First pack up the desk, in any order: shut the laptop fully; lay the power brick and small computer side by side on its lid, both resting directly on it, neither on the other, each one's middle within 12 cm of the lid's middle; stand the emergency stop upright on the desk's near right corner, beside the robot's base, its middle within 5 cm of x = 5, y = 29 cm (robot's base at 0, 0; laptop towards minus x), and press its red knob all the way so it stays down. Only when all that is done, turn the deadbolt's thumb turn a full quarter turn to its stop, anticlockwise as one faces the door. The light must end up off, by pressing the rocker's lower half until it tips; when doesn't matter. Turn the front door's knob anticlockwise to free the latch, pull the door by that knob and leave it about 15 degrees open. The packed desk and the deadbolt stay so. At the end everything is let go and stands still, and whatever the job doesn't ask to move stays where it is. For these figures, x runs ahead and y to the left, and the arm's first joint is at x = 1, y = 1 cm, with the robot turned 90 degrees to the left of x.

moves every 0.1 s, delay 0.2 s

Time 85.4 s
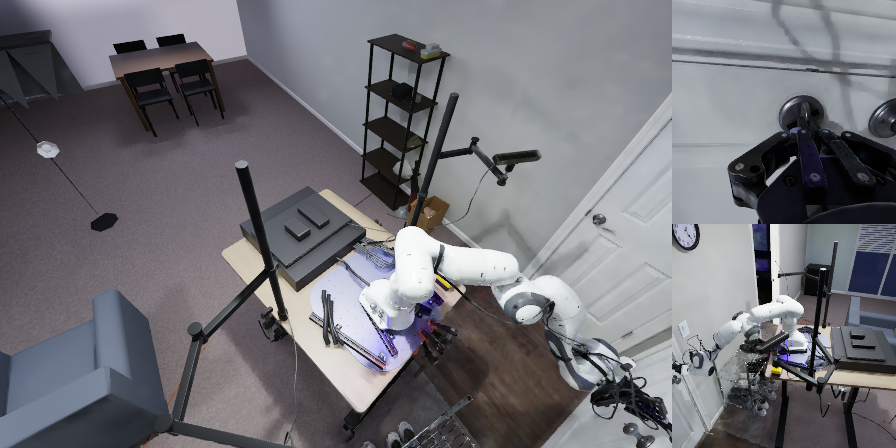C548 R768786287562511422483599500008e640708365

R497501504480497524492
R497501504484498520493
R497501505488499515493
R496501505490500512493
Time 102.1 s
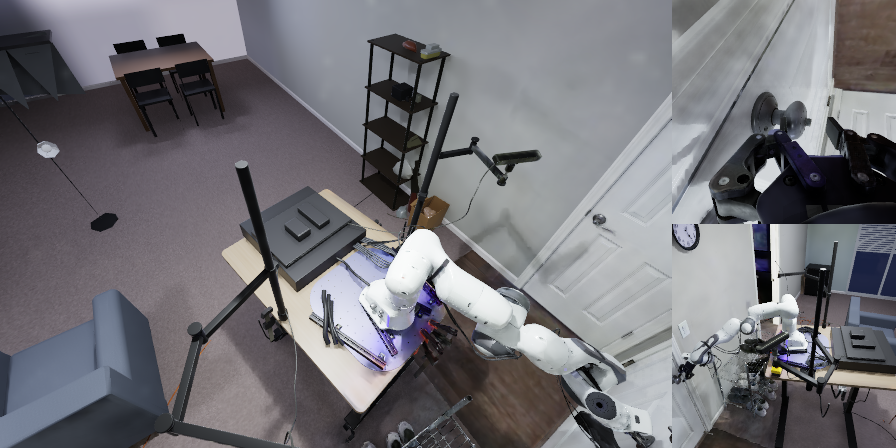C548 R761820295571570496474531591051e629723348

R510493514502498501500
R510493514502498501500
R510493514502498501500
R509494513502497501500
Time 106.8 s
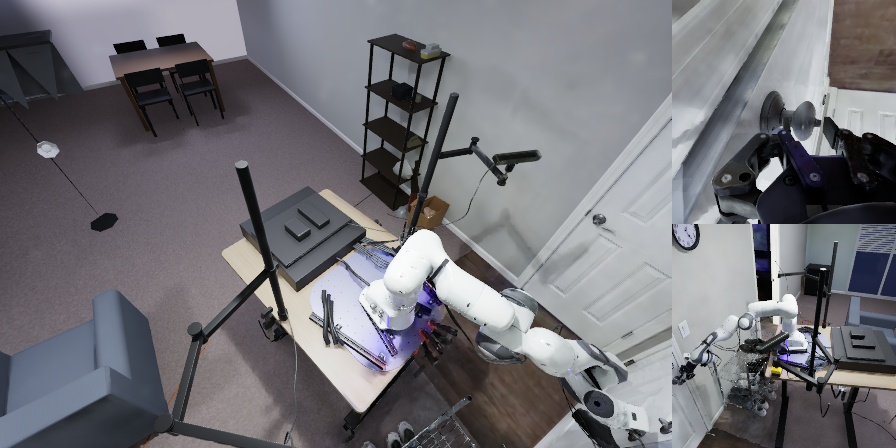C548 R760820298571571499471530591044e629717343

hold
hold
R500500500500500500490
R500500500500500500490
R500500500500500500482
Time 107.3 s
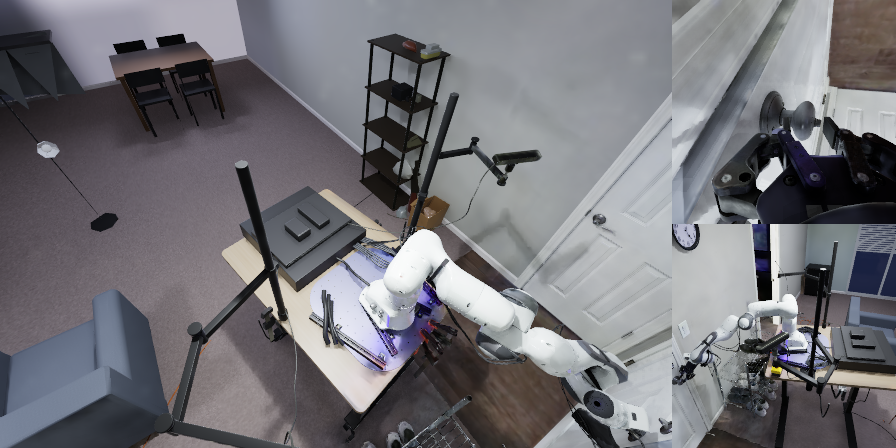C548 R760820298571571499472530591044e629717343

R500500500500500500491
R500500500500500500465
R500502502500500501473
R500502502500500501474
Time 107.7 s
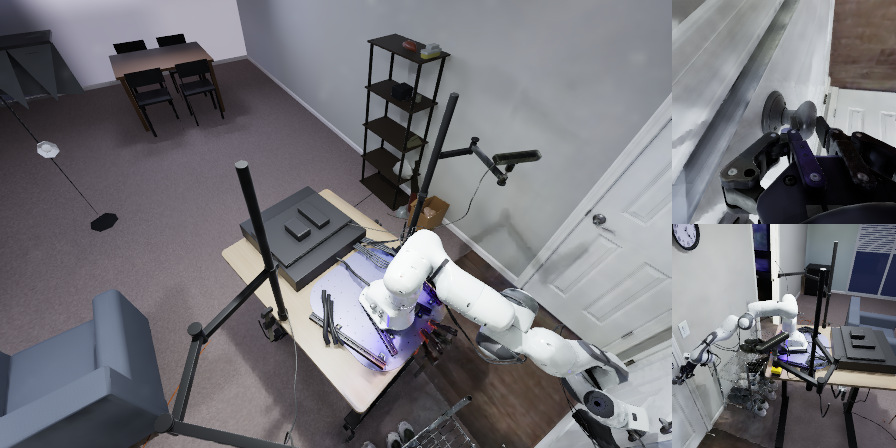C548 R760819298571570499472530591026e629717343

R500502502500500501474
R499502504500500501474
R498501505
R496501509500501502490
R494501513499501503490
R492501519499502503490
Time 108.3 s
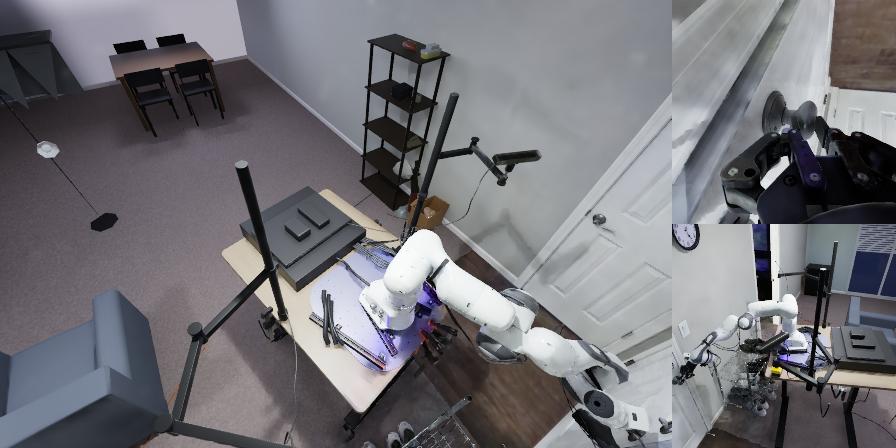C548 R760819298571570498472530591026e630716343

R490501523498502504490
R488501528498503505490
R486501532498503506490
R485501536498504507490
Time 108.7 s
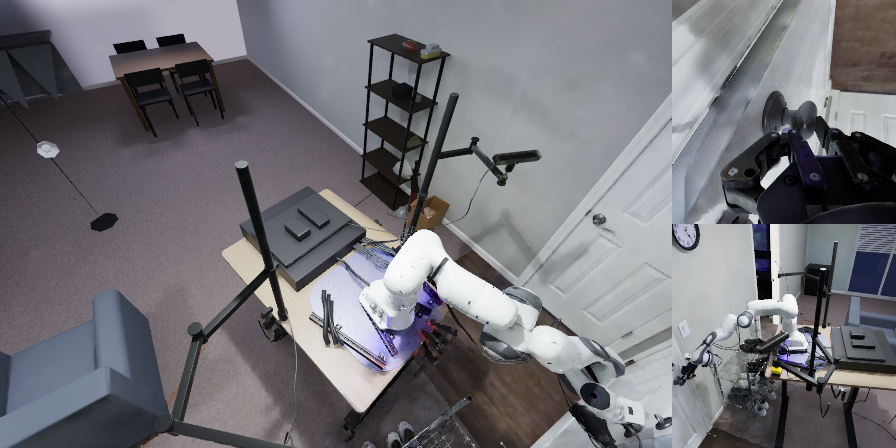C548 R758819301570572495474531591026e631712343

R484501539498504507490
R483501541498504507490
R483501542498505507490
R484501543498505508490
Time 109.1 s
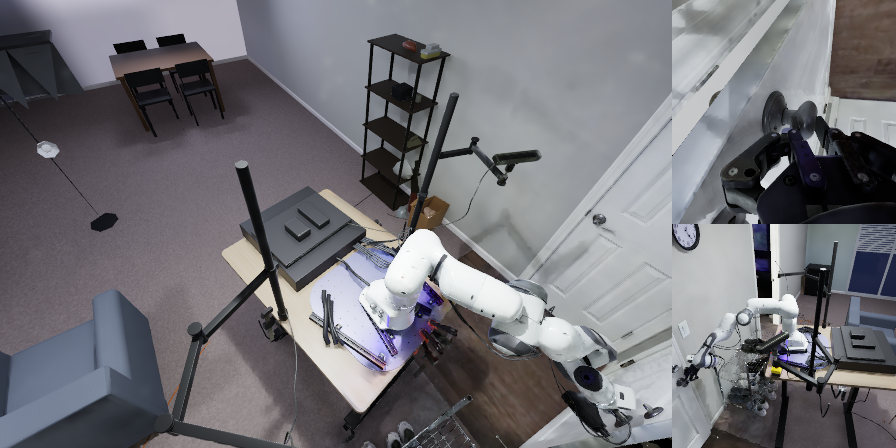C548 R754819309566575491476533591025e633705345

R484501544498505508490
R485501544498505508490
R485501543498505507490
R486501542498505507490
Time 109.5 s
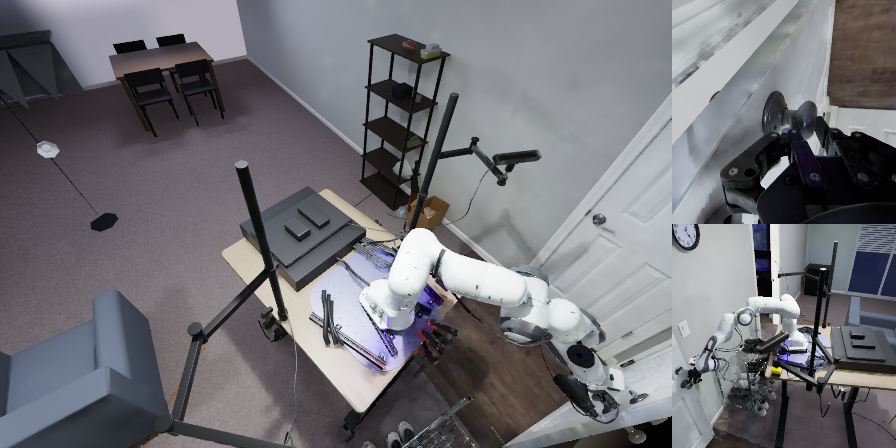C548 R750819320560579485478534592025e638698353

R487501541498505507490
R488502538499504507490
R489502536499504506490
R491502532499504506490
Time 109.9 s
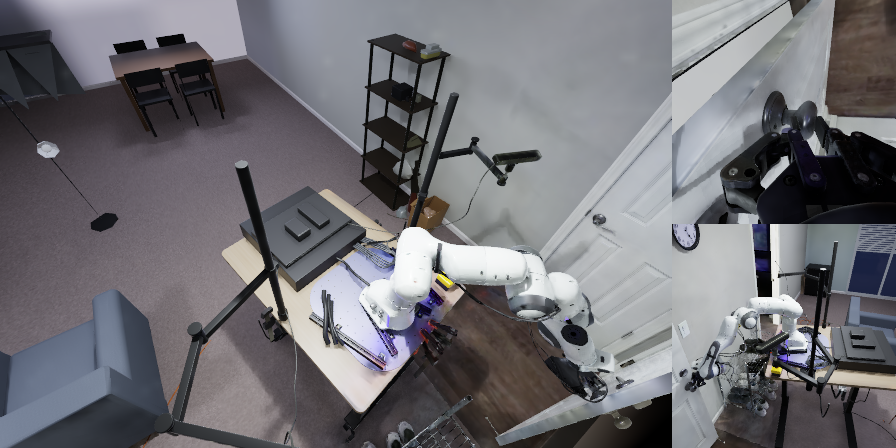C548 R746819331553582480481535592025e642692367

R492502529499503505490
R493502526499503505490
R494502523499502504490
R495502518500502503490
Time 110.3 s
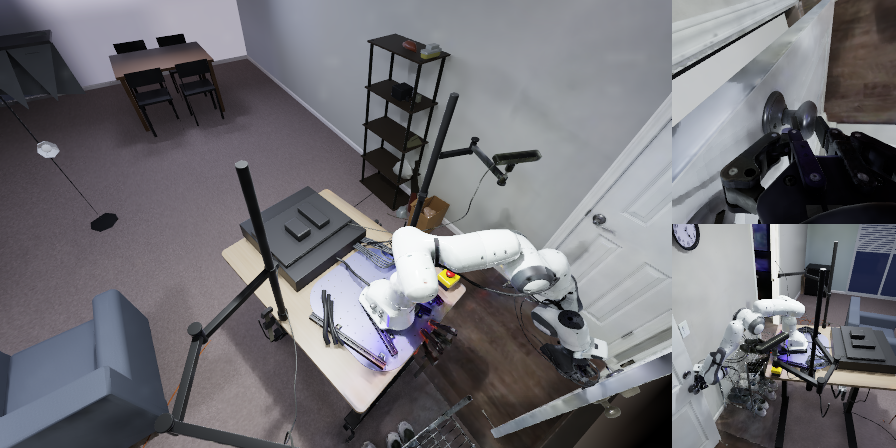C548 R743818340548584477483535592025e643690383

R496502514
R498502508
R499502505e498503512
R499502504e499503510
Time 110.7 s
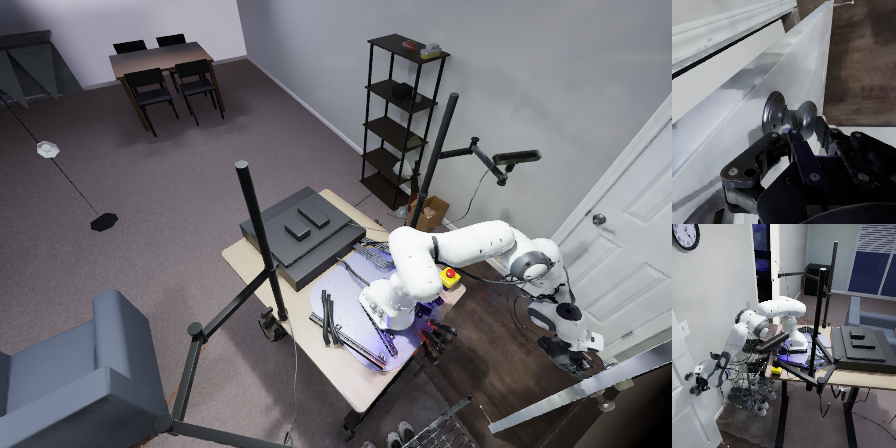C548 R742818344546585475484535592025e642690391

R499502504
R500502504498498501490
R500502504498498501490
R501502504498498501490
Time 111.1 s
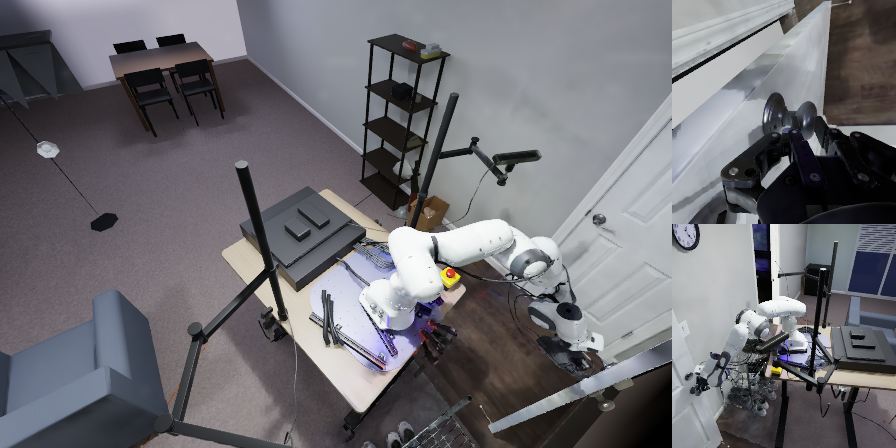C548 R742818344545586476486534593024e642690392

R501503504
R501503504
R501503504
R501503504
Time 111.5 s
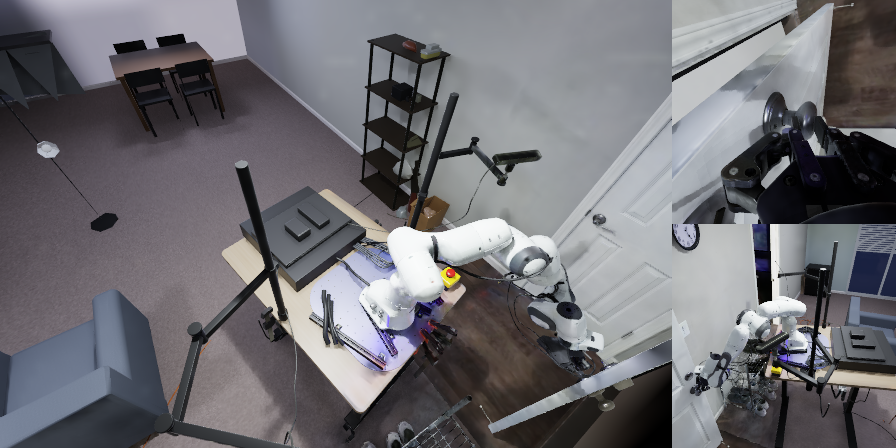C548 R742818344545586475484536592024e642690394

R501503504
R501503504
R501503504501500500515
R501503504501500500515
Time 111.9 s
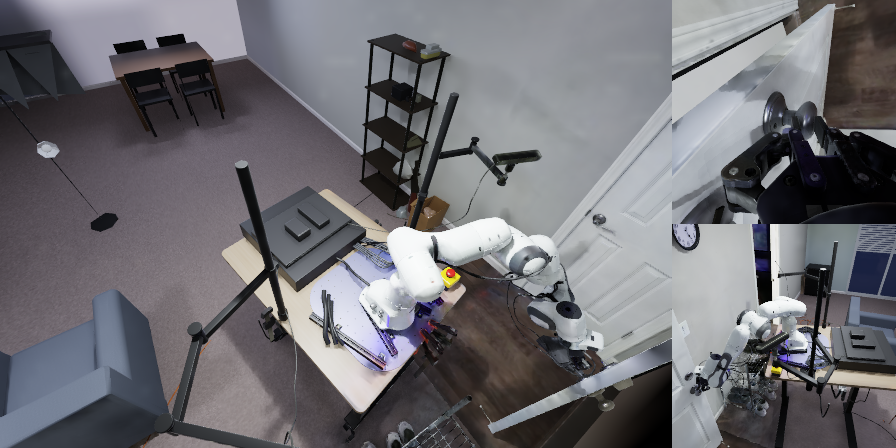C548 R742818345545586474483536592024e642690394

R501503504501500500515
R501501503501500500510
R501492501
R500486502
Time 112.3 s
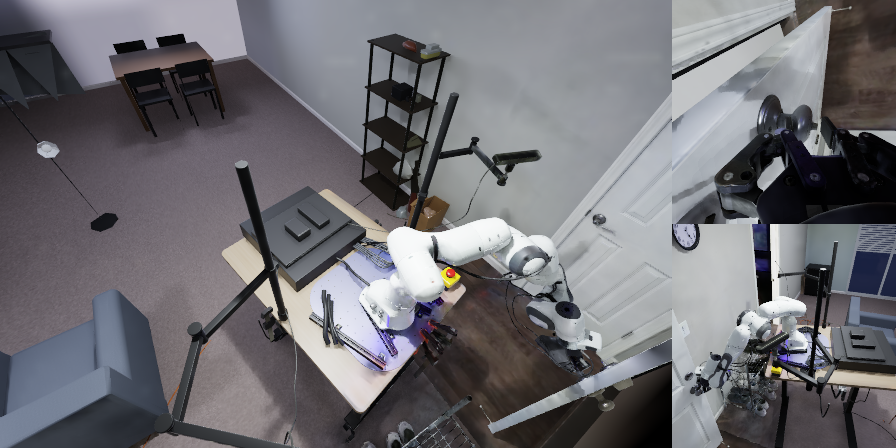C548 R741820346544586475483535592039e642691395

R493473506
R486460509
R479447513501500499540
R474439514501499500540
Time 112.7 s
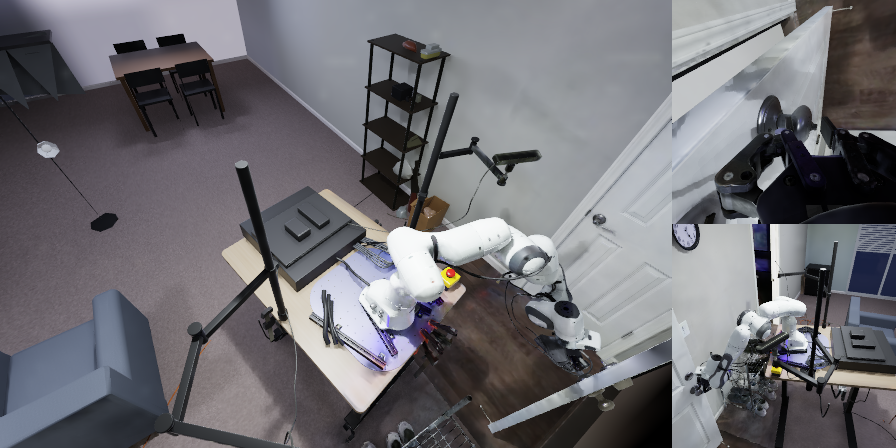C548 R740819346544586474484536592039e642689395

R473440511501499501540
R474444508501498501535
R479459503500498501522
R485473500500498501509
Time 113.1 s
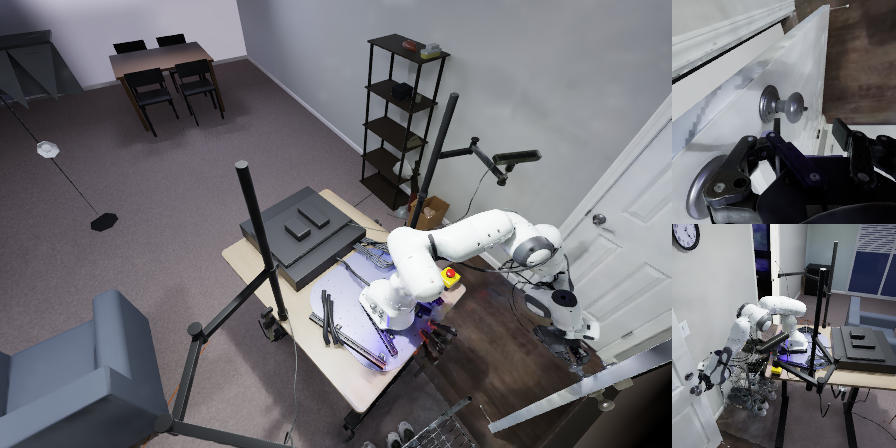C548 R736807351545585474485536592071e640677395

R490483497
R494488495
R496489495
R498488495
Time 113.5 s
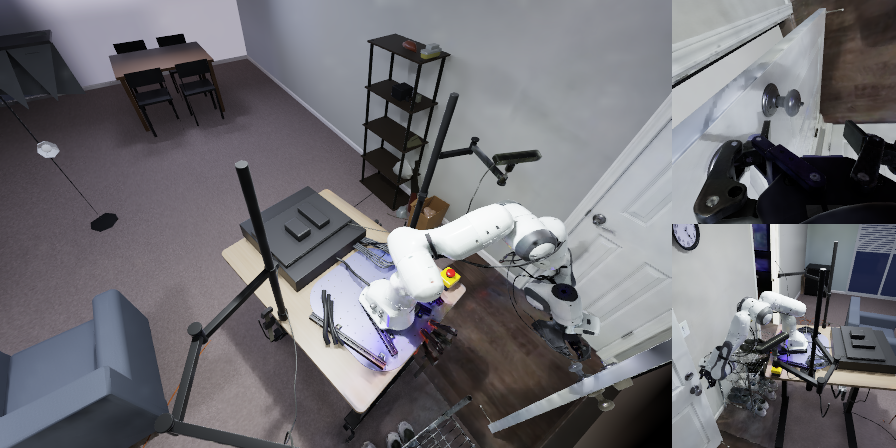C548 R732801353545586475485535593087e639668394

R500487496
R500489498
R500492499
R499497501
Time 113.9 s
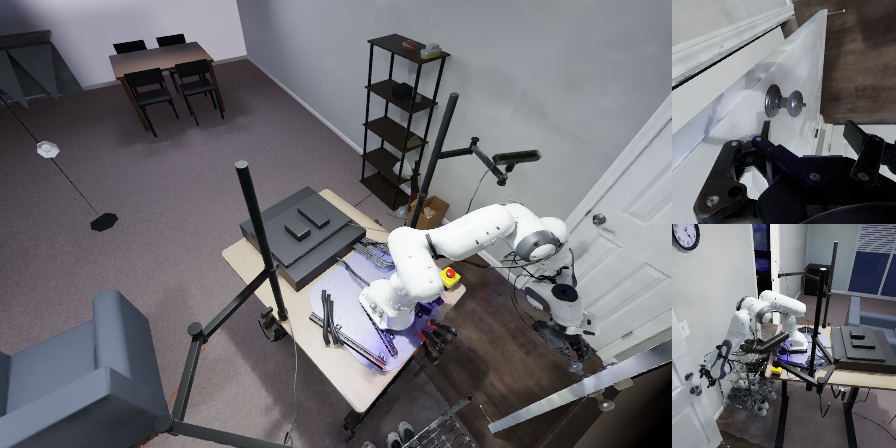C548 R731800351545586475484535592087e638667393

R499501502
R499504501
R500504501
R501503500
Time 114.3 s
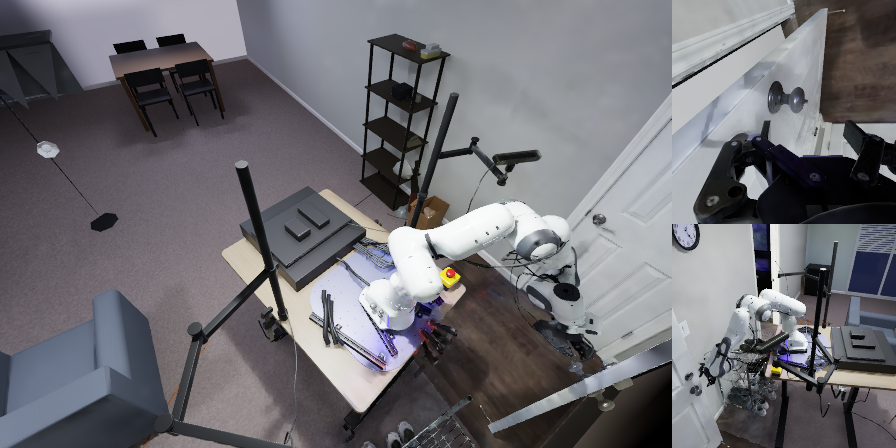C548 R731798351545586475484535592087e638665392

R502502500
R502502499
R502502499
R502502499
R502502499
R502502499
R502502499
R502502500
R503501500
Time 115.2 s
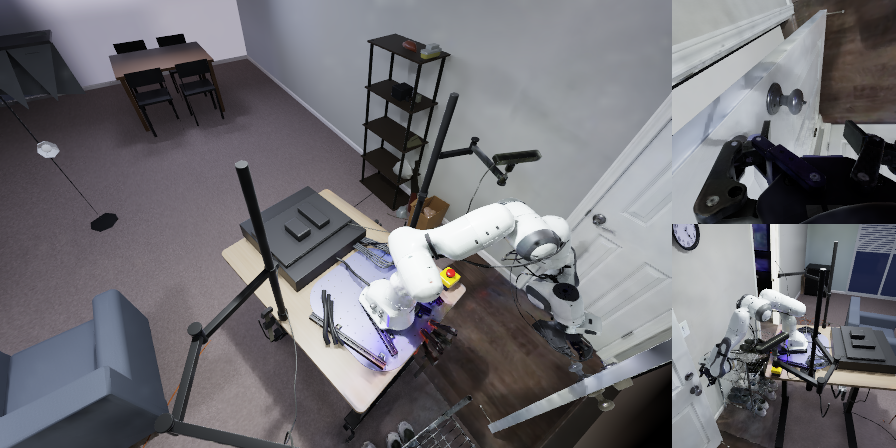C548 R731798351545586475483535592087e638665392

R503500500
R503500500
hold
hold
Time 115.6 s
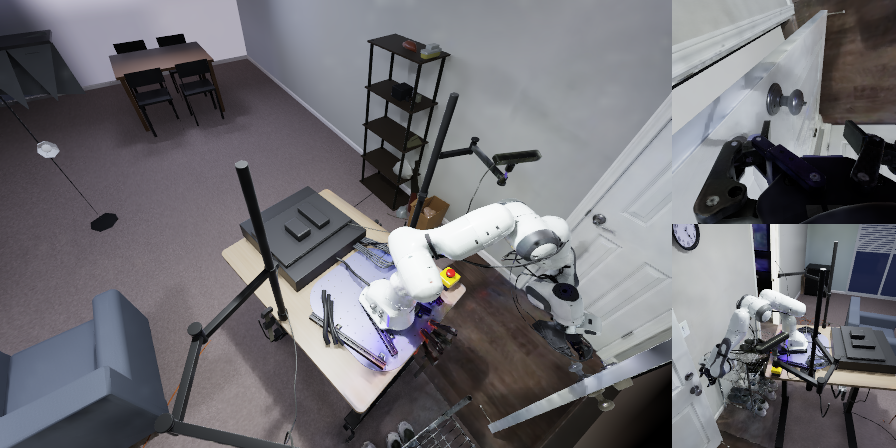C548 R731798351545586475483535592087e638665393

hold
hold
hold
hold
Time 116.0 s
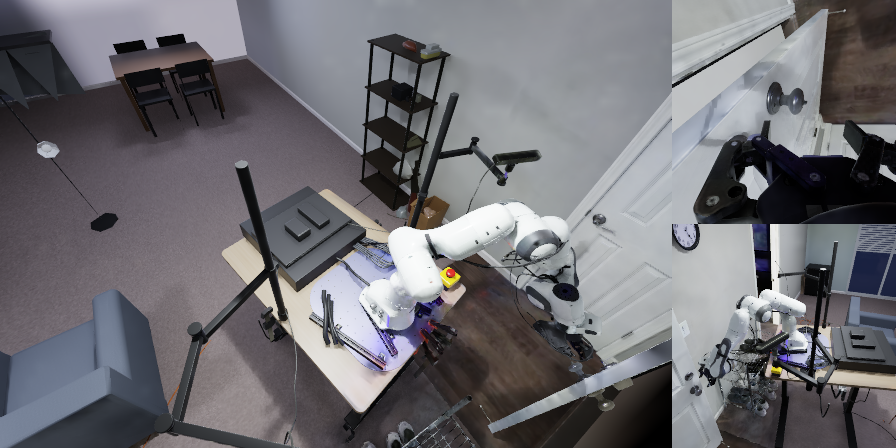C548 R731799351545586475483536592087e638666393

done
